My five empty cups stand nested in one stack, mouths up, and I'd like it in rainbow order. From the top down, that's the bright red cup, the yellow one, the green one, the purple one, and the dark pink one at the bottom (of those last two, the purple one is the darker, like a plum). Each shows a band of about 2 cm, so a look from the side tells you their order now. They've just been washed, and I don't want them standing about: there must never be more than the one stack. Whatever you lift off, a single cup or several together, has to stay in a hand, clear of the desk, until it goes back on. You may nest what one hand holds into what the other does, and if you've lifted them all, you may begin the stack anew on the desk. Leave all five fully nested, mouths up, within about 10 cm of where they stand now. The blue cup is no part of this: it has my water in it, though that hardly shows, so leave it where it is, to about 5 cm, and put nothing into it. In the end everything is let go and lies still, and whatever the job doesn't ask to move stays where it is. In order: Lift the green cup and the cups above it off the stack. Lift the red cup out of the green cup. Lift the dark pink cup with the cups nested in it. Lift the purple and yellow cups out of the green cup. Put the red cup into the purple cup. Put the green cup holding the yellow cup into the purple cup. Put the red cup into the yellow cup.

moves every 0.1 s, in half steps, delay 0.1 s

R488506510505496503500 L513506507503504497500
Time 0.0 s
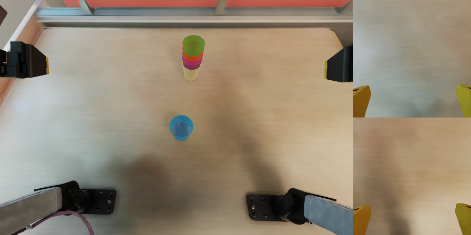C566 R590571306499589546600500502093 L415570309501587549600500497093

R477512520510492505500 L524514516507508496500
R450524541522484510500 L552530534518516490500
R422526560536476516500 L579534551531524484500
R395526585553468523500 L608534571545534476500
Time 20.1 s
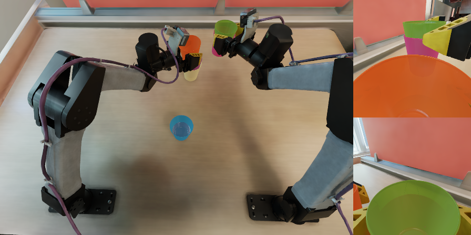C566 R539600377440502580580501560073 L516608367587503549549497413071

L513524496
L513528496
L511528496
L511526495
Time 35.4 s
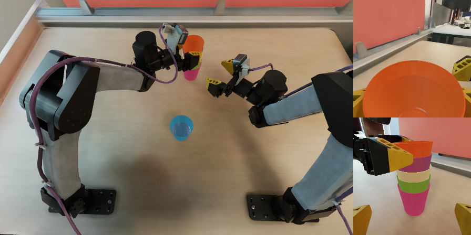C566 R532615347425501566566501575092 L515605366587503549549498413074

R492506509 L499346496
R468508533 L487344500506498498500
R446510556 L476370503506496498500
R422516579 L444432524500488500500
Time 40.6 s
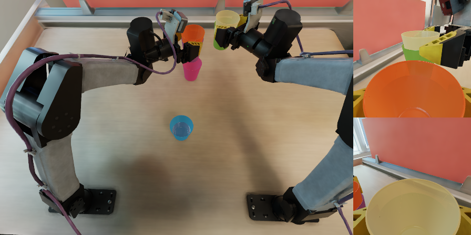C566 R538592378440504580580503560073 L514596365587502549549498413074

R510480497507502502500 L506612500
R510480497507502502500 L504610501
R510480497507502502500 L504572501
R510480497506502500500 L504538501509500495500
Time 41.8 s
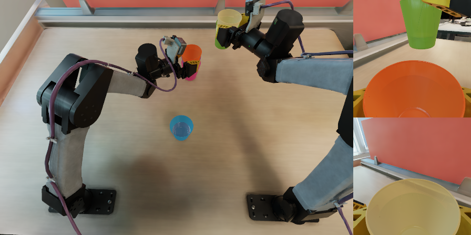C566 R540591378440503580580502560073 L514616365587502549549499413074

R497490497 L504504499
R497494499
hold
hold
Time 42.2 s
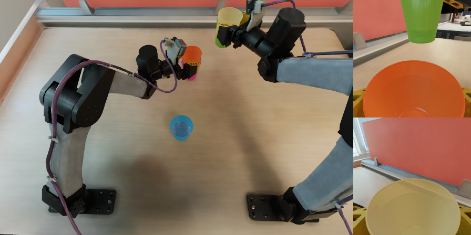C566 R540589377440502580580501560073 L514616365587501549549499413074

hold
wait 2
L501498502498500501520
L500496500500500500520
L500486500500500500512
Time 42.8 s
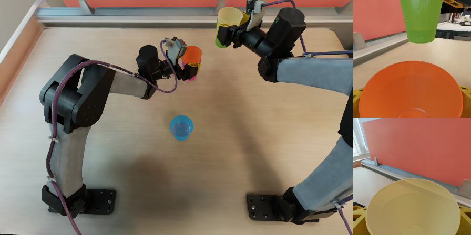C566 R540589377440502580580501560073 L514616365587501549549499413092

L500474500
L500466500
L501458502
L500458500
L500458500
L500458500
L500458500
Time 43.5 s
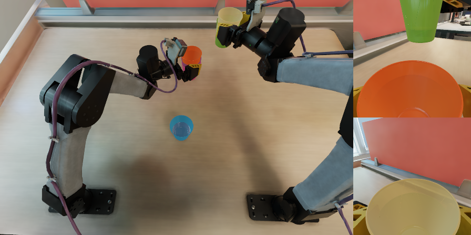C566 R540589377440502580580501560073 L515616365587502549549499413092

L500458500
L498458501
L499464503
L501482502
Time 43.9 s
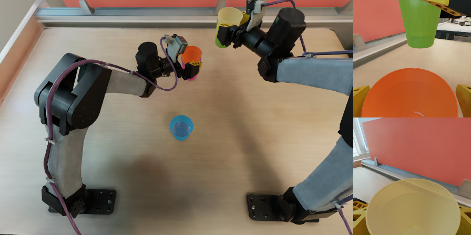C566 R540589377440502580580501560073 L514611365587501549549499413092

hold
L499506503
L501504502
hold
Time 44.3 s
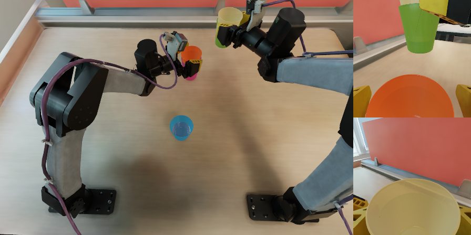C566 R540589377440502580580501560073 L514611365587502549549499413092

hold
L501500502500500500477
L501502502500500500477
L501502502500500500487
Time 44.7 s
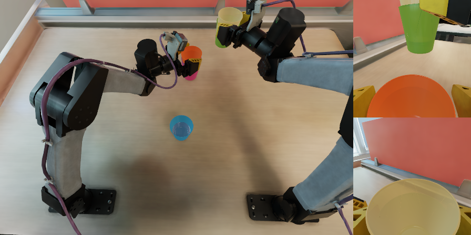C566 R540589377440502580580501560073 L515611365587502549549499413073

L501504502
hold
L500504500
L500506500498500501507
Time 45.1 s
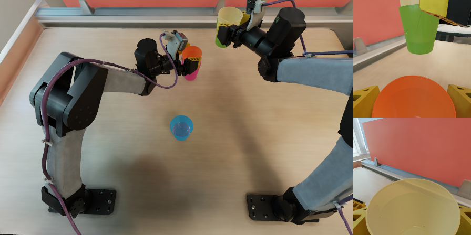C566 R540589378440502580580501560073 L515610365587501549549499413073

R499500498 L500506500
L500504500
L498502501
L500470500
L500438500
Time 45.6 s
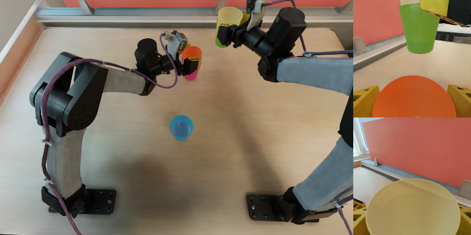C566 R540589378440502580580501560073 L515611365587502549549498413073

L498386501
L497336499
L489306505507498496500
L478306509508494498500
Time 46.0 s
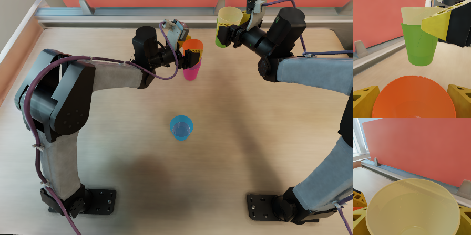C566 R540589378440502580580501560073 L515594366587502549549498413073

R476500491498496501500 L444362528500488500500
R449500484498490501500 L414420546492482502500
R411500469500482500500 L380476567489476504500
R375498455500474500500 L362504574489472504500
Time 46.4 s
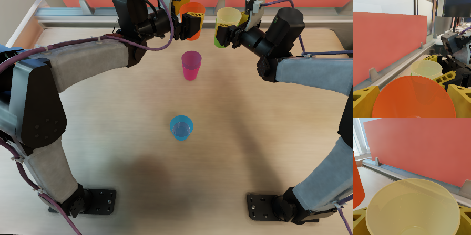C566 R535589376438502578578501562073 L507574372584500554554500416073

R368498447500472500500 L378508559494474502500
R379498448500474500500 L400504544498480501500
R419516460500482500500 L439504521500488500500
R446534473500488500500 L469508508500494500500
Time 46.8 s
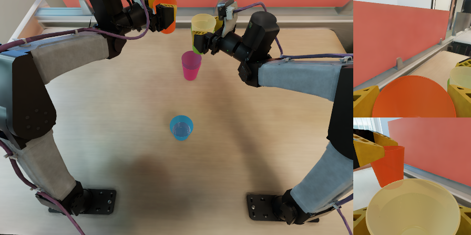C566 R514589368426502568568501574073 L489576381576502565565499424073

R474568485 L485508500
R487602493 L489508497
R492634496 L491508497
R492648496493500498500 L491508497
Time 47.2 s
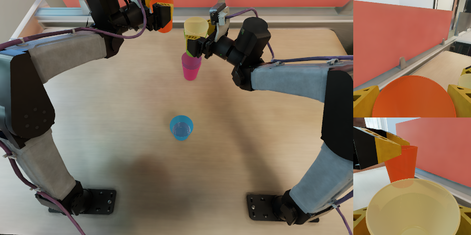C566 R512595367425500566566500575073 L489576381576502565565499424073

R494618494 L491508497
R495578491 L489508497
R496546493 L493502498
R498538492 L495490497
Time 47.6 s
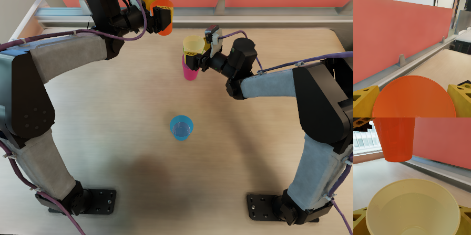C566 R511606367425501566566501575073 L488579381576504565565497424073

R498542492 L497484499506500498500
R498548492 L497486499
R498552492 L497486499
R498552492493500498500 L497490499
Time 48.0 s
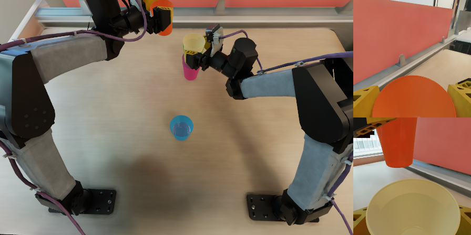C566 R512605367425499566566499575073 L488578381576503565565498424073

R498548492493500498500 L497492499
R496530495 L497492499
R497508499 L497494499
L497494499
